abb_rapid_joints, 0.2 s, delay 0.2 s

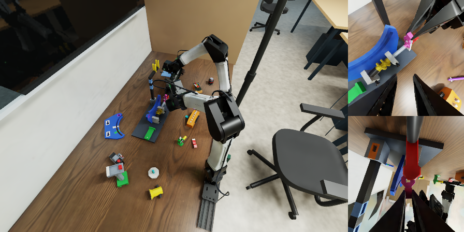R joints -8 111 71 -42 -61 80, 378 -151 108, 17 86 -49, -96 3 -27, 13. L joints -46 99 65 -18 0 -1, 317 -68 114, 44 -44 -78, -70 -71 0, 32. Camera 117 508 782, 19 -59 -79, -95 -31 0
T_ROB_R: MoveAbsJ [-7.6,111.2,70.6,-42.3,-61.0,79.7], vmax, fine, tool0;
T_ROB_R: g_MoveTo 13.1;
T_ROB_L: MoveAbsJ [-45.5,98.6,64.6,-17.5,0.1,-1.0], vmax, fine, tool0;
T_ROB_L: g_MoveTo 31.9;

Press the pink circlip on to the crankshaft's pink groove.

T_ROB_R: MoveAbsJ [-7.3,111.3,69.8,-42.0,-61.1,80.2], vmax, fine, tool0;
T_ROB_R: g_MoveTo 0.0;
T_ROB_L: g_MoveTo 32.0;
